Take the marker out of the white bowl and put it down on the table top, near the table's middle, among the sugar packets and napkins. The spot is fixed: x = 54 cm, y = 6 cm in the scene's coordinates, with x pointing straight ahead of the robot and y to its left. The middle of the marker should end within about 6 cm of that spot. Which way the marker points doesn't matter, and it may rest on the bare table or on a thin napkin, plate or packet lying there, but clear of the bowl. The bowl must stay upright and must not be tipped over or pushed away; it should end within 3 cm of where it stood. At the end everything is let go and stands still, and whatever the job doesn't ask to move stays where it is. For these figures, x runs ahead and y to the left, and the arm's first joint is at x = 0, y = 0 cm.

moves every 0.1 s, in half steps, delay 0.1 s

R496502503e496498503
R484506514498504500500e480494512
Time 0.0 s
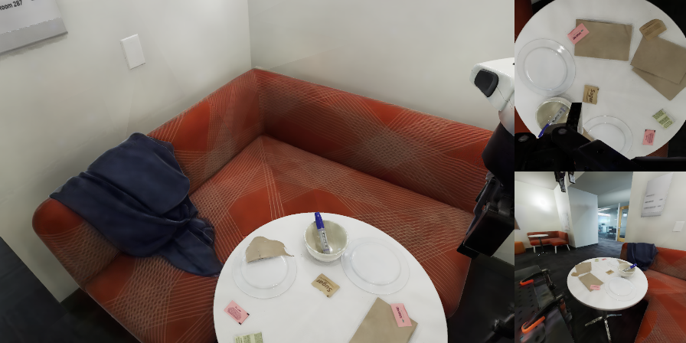C542 R570596315501600509441508420088e678516263

R466514530498508502500e459488523
R441522553496514503500e430482542
R418534578493520505500e402478560
R398550604491526505500e373480583
R386568625489532505500e350488602
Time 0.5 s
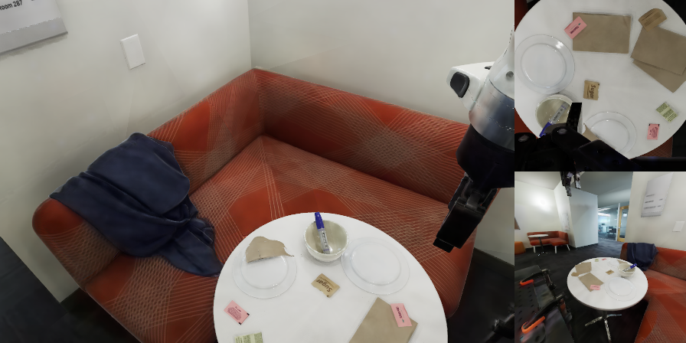C542 R563601322500600507435505424088e669515269

R379592644488536502500e334500620
R379614660490538503500e324518633
R384638675490540503500e321538643
R395658682492542501500e325562648
R409676684494544501500e334582651
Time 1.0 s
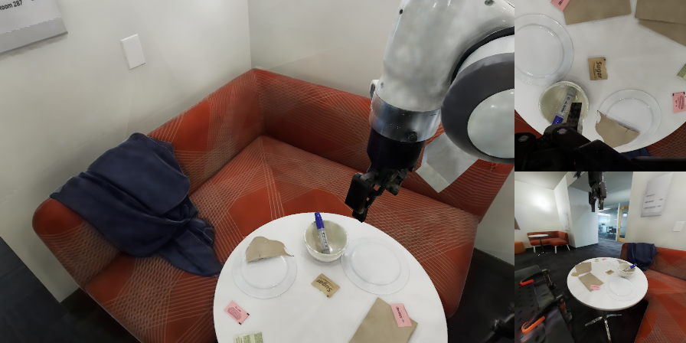C542 R546622350499600501419499441088e644517289

R427690682494544501500e350602651
R444700676496544501500e367618645
R463704665498542500500e385630635
R477700650500540500500e404636623
R489688634502536500500e422634607
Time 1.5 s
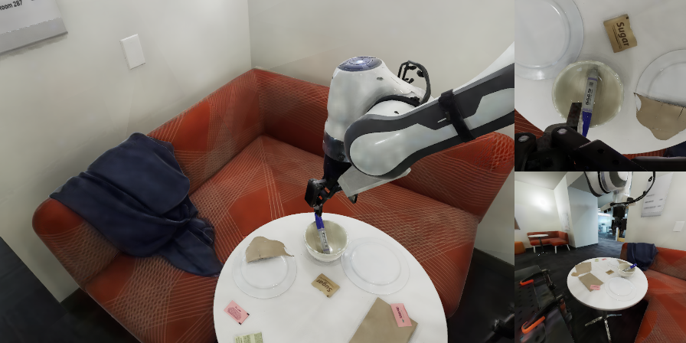C542 R541660379500600498407499464088e622534313

R498668617502532500500e439626589
R502640599504526500500e453612571
R500608579504520500500e465590552
R493568556504514500500e478564534
R487532537504510502500e486538518
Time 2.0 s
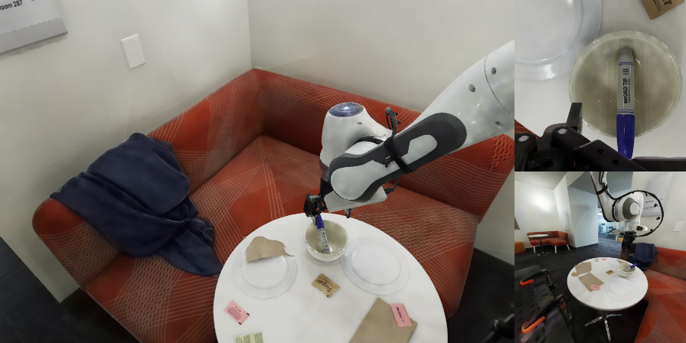C542 R545688394501600498402501478088e613552326

R483506526504506502500
R483494520504504502500
R486490516
R490494515
R493496511
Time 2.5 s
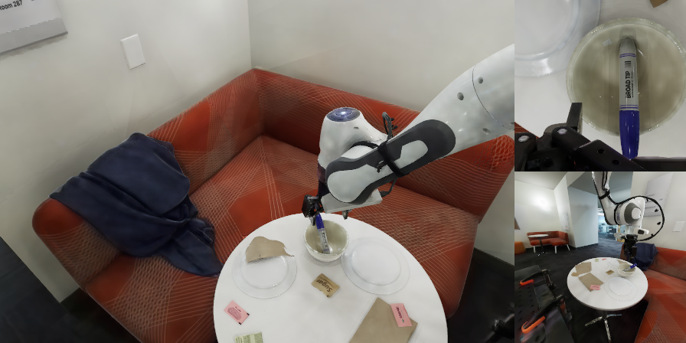C542 R544689396500600499402500480088e612555328

R495498509
R497500508
R498502504
hold
hold
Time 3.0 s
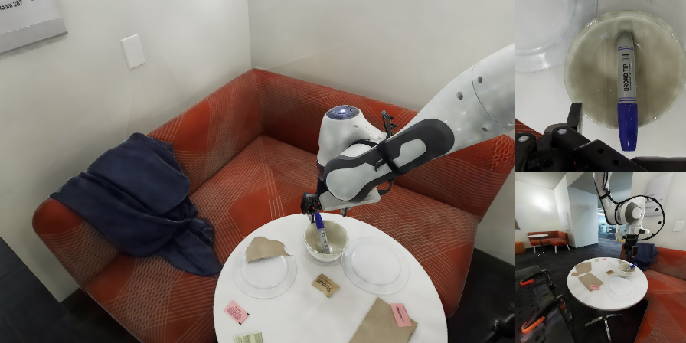C542 R543689398500600500402500481088e612556328

hold
hold
hold
hold
hold
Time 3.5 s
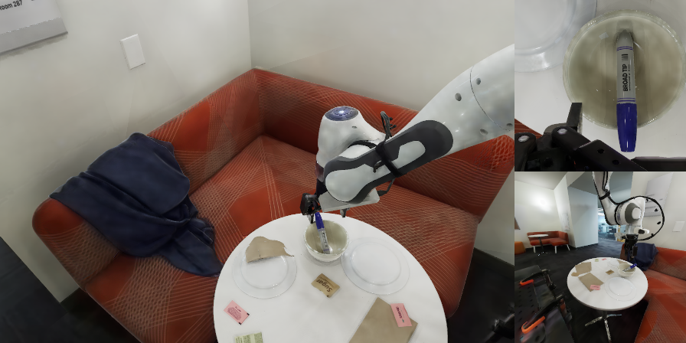C542 R543689397500600500402500481088e611556328

hold
R500514502500500500460
R500530504500500500460
R497560508500498500460
R495578509500498500470
R493572511502498502480
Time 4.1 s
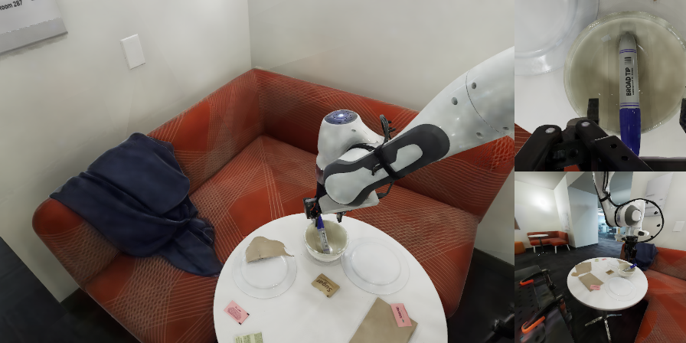C542 R544694397501600499402501481055e610559329

R493570511502498502490
R493558509
R493550509
R493542509
R493528509
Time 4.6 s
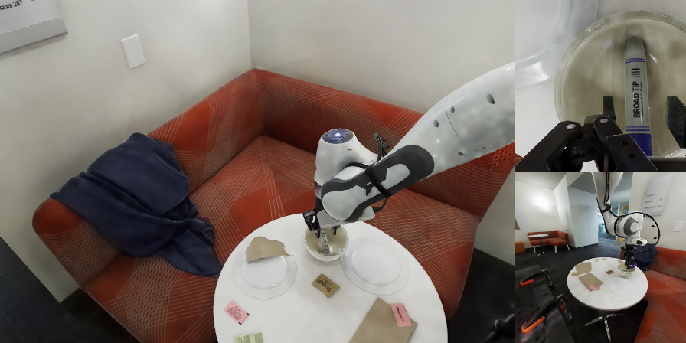C542 R544706398501600499402501481044e608567332

R493522509
R493520507
R495520507
R495522505
R495518505
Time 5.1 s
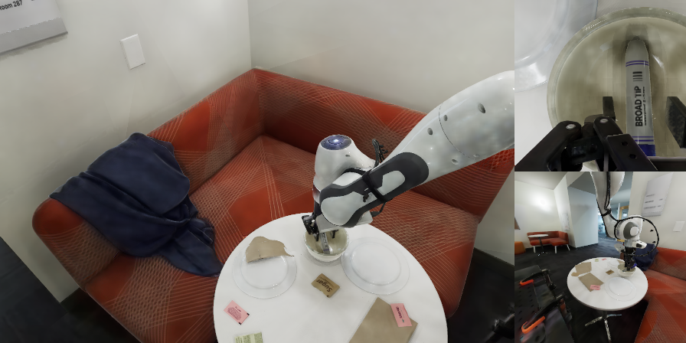C542 R543709398501600499402501481044e607570332

R495518505
R495518505
R495514505
R495510505
R495506505
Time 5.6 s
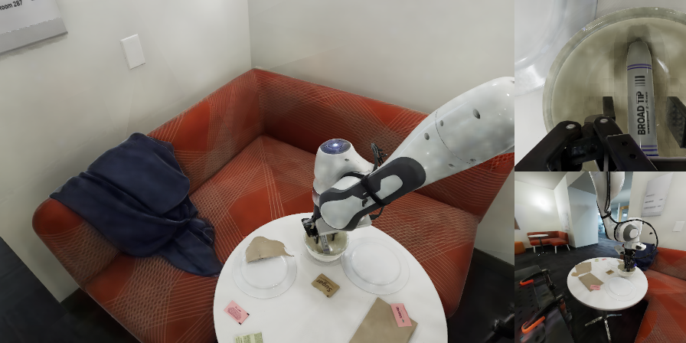C542 R543712398501600499402501481044e607572333

R495502505
R498502504
hold
R500502502500498500460
R502500500500498500460
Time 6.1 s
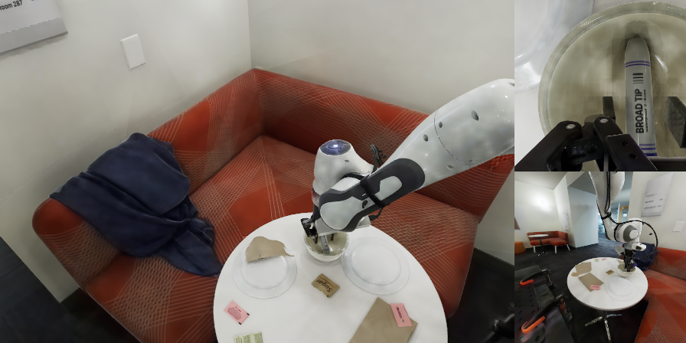C542 R543712398500600500402500481041e607573333

R502500500500498500460
R502500500500498500469
R502500500500498500478
R502500500500500500479
R502500500500500500479
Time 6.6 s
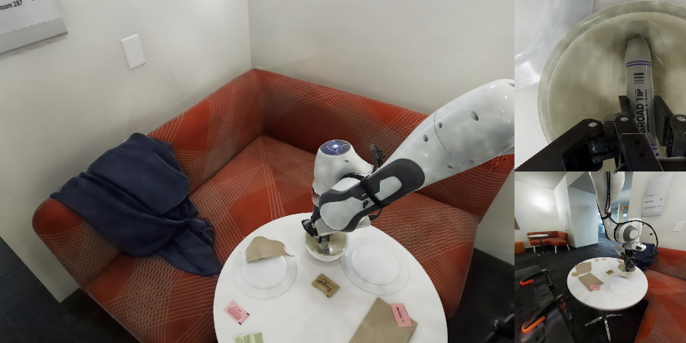C542 R542712399500600500402500480020e607572333

R502500500500500500479
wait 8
R500476502
R500452504496500500490
R499412496486498496490
R500376486476496495490
R499368441467494492490
R498374401461494491490
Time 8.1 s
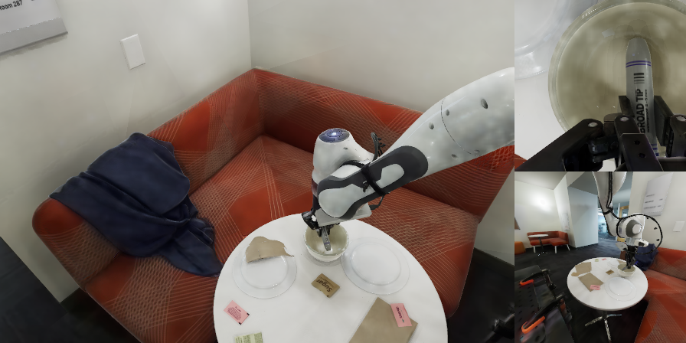C542 R542701399502600494402501478020e609568333

R499414377463494491490
R500452367465494492490
R507480366469494492490
R513490397475496493490
R514496403477498493490
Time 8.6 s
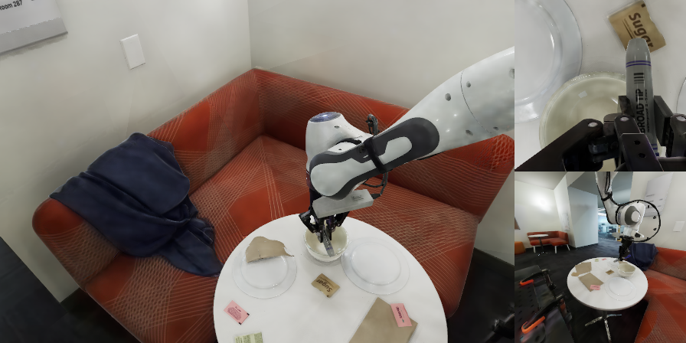C542 R540693381506597477403500474020e610561331

R514496401475498493490
R512498391473498493490
R509494408477498493490
R507502410481498494490
R507510408481498494490
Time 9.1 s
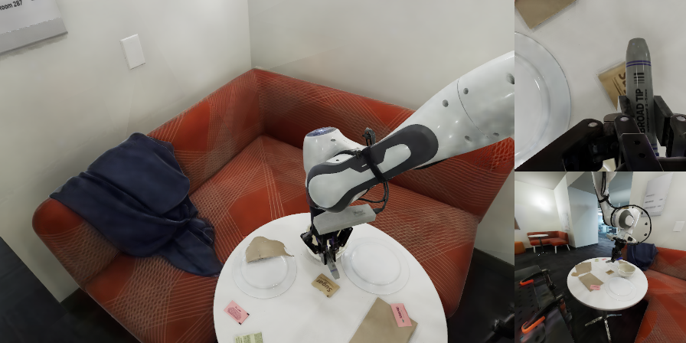C542 R541696367509594466404500473020e610561330

R507520398481498494490
R506514416485498494490
R504524418489498495490
R502532420492500497490
R501544413
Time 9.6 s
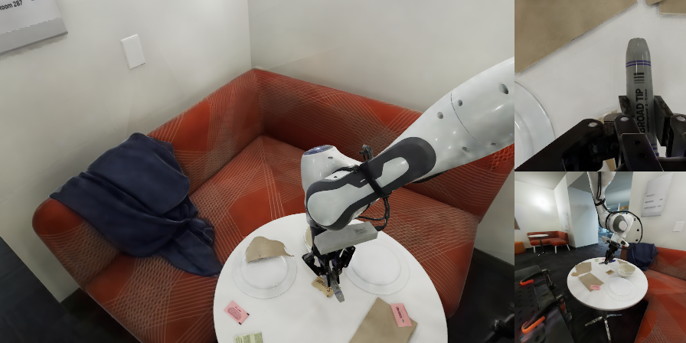C542 R542701354512591460405500470020e608562329

R499536429
R499540439
R498538451
R497538459500506498490
R497536461500506498490
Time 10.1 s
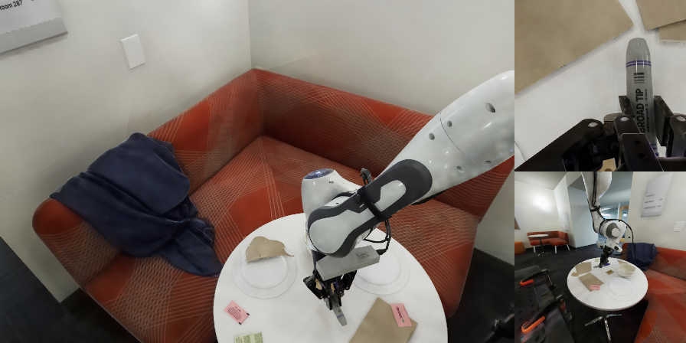C542 R542710345513591459405499469020e606565328

R496528467498506498490
R496522471498506498490
R495516477498508498490
R494514483500508498490
R492514483500506498490
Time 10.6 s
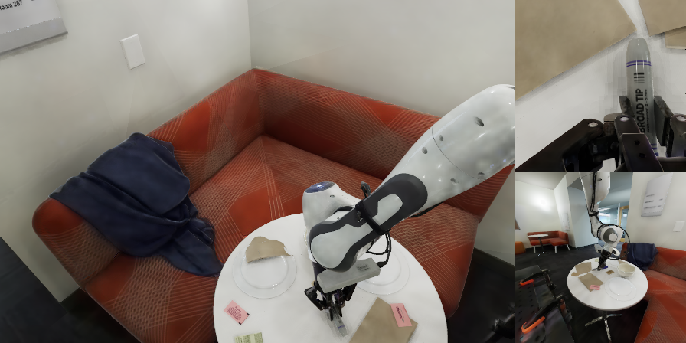C542 R542716342512590459405499469020e604568329

R492514485500506498490
R492516483500506498490
R492512485498506498490
R492508487499506496490
R489502489498506498490
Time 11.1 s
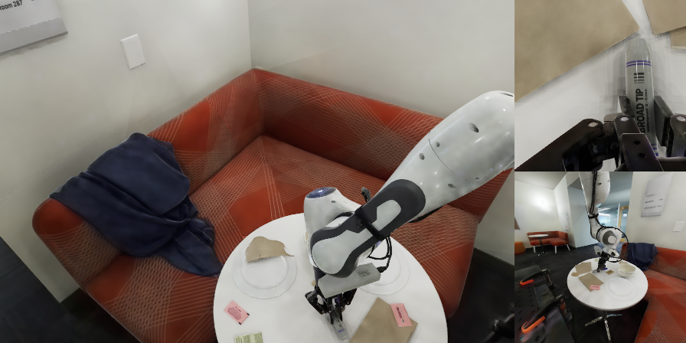C542 R543719341512590459405499469020e604570329

R487498490500506498490
R487496492500506498490
R487496490500506498490
R489496493
R493498493
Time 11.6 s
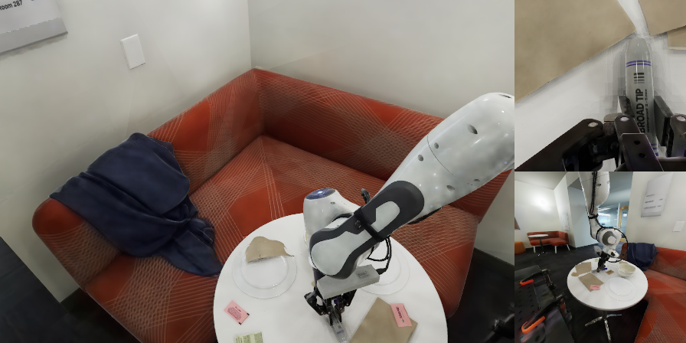C542 R542719340512590459404499471020e603570329

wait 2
R504500502
R504500502
R504500502
R504500502
R504500502
R504500502
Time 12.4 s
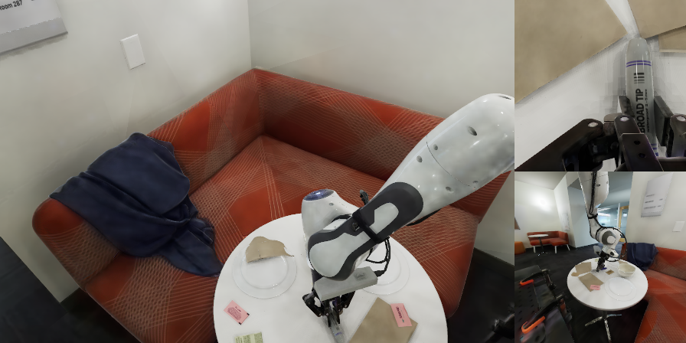C542 R541719339512591459404500472020e603570328

hold
hold
hold
hold
R500500498498498500525
R500500498498498500525
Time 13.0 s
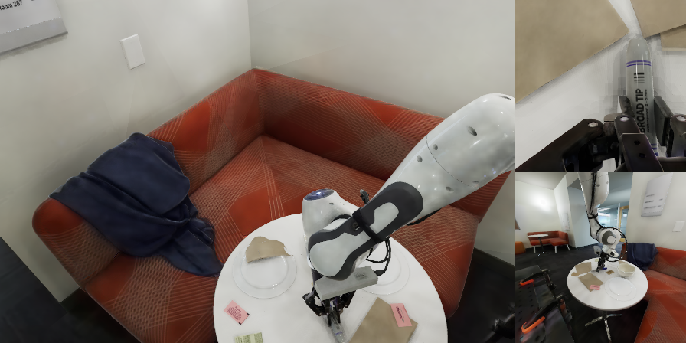C542 R541719340512591459404500472020e603570328

R500498498498498500525
R500498500498498500517
R500498500500498500508
hold
hold
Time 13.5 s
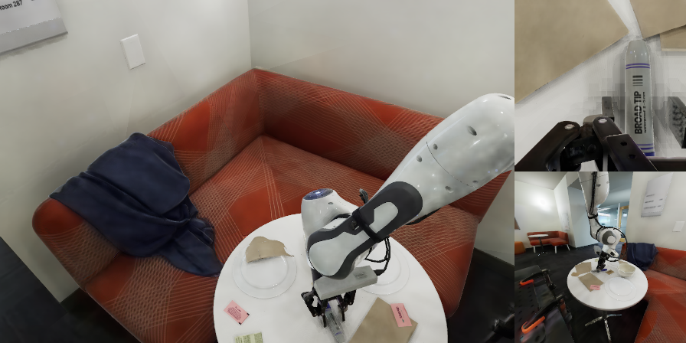C542 R541719340512590459404500472046e603570328

hold
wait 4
R500484502
R499466506
R496426514500500500540
R495390522500500500540
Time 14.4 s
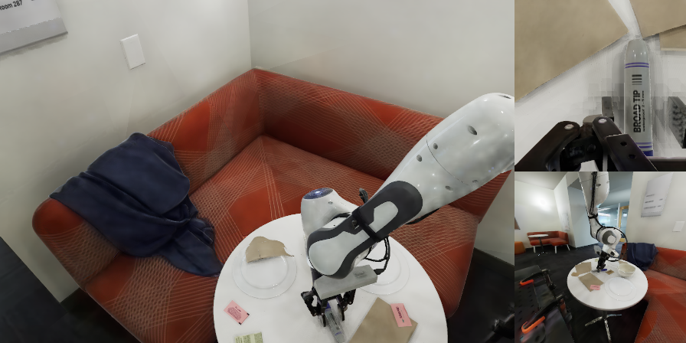C542 R541717340512590459404500471049e604568328

R497364528500500500538
R499354528500502500529
R506392517500502498520
R512434503500504498511
R517472492
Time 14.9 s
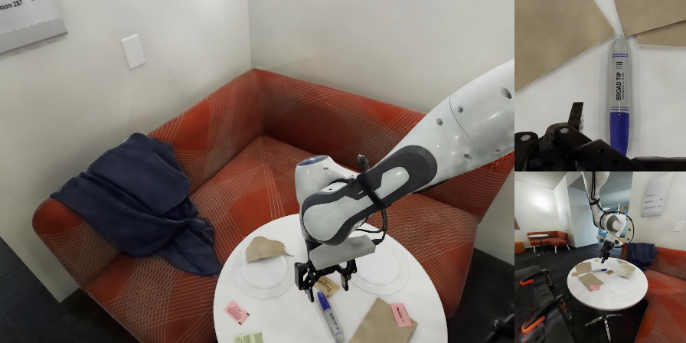C542 R537697346512591459405499470088e607559326

R520494486
R518498486
R513496490
R509492495
R504490499
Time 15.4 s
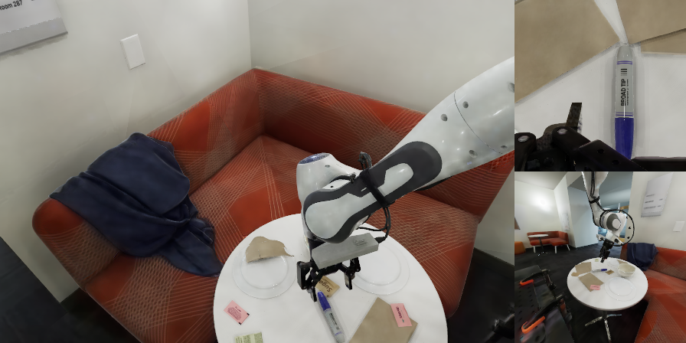C542 R540697345514590458405501470088e608557325

R500490500
R496494500
R494498499
R496504500
R496506500
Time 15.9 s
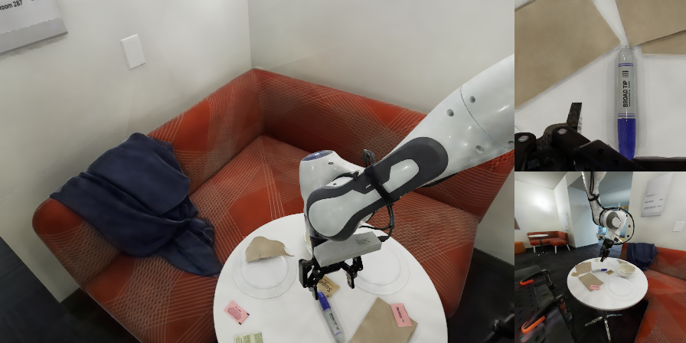C542 R540695345513590459404501472088e609556325

R498504500
R498504502
R498502502
hold
hold
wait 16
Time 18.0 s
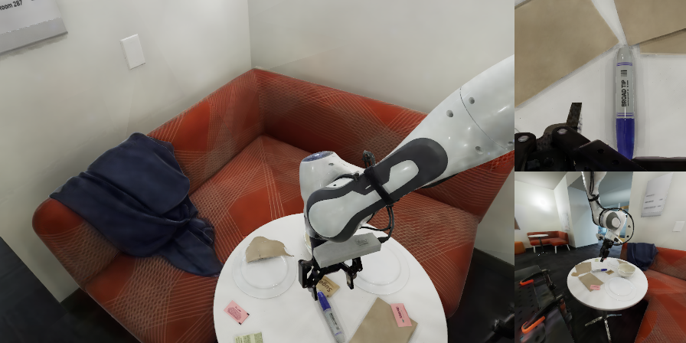C542 R540696345512590459404500472088e608556325

hold
hold
hold
hold
hold
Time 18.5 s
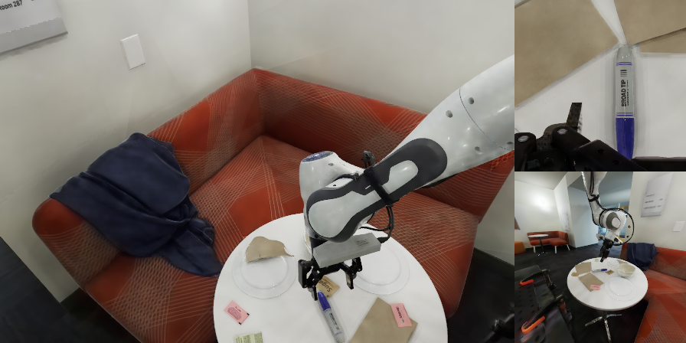C542 R540696345512590459404500472088e608556325

done
